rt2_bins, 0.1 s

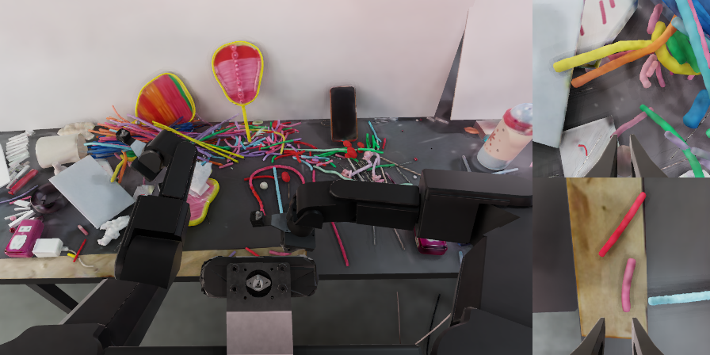R 355 -49 59, 0 24 -97, 100 -5 -1, 19. L 592 342 64, 25 59 -77, 92 -39 0, 9. Camera -21 -14 745, 65 2 -76, -1 -100 -3

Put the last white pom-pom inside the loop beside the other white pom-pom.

0 128 128 138 133 129 128 180 126 118 131 127 129 110 255
